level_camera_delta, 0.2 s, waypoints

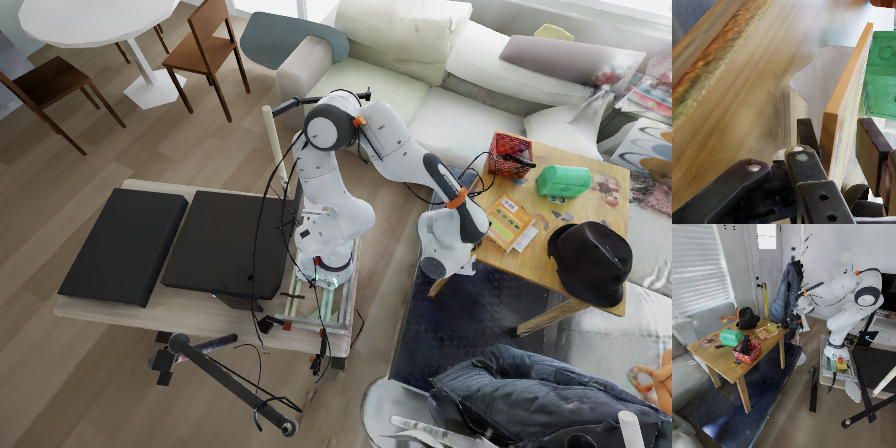R 489 921 490, 69 42 59, 33 -91 26, 25. Camera 1499, 0 88 48, 100 0 0

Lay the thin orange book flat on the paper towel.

R500504502498500500499
